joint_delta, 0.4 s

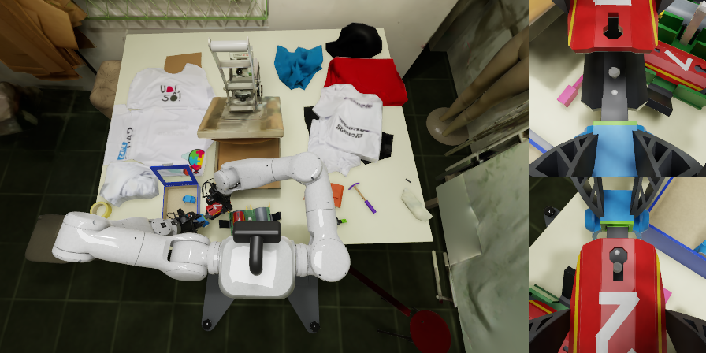R joints 2 -94 -25 -87 54 28 40, 240 199 163, -26 33 -91, 78 62 0, 64. L joints 104 32 -30 -134 -53 -19 4, 175 280 133, 35 -45 -82, -79 -61 0, 30. Camera -15 -31 1343, 32 2 -95, 2 -100 -1

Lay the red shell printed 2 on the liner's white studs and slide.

R481494485513491489490499 L500500500500500500500470
